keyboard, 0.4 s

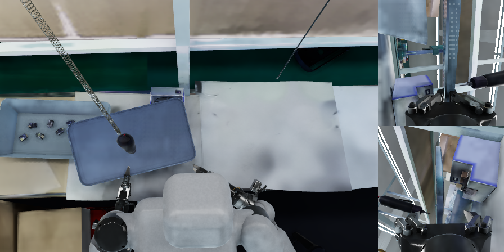R 21 1532 221, -83 -18 54, -1 95 31, 87. L -216 1532 218, 18 -30 94, 2 -95 -31, 8. Camera 1654, 0 97 24, 100 0 0

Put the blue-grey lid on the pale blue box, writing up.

R> d7 f1 s5 L> a22 f1 s6 q1 j1 x8
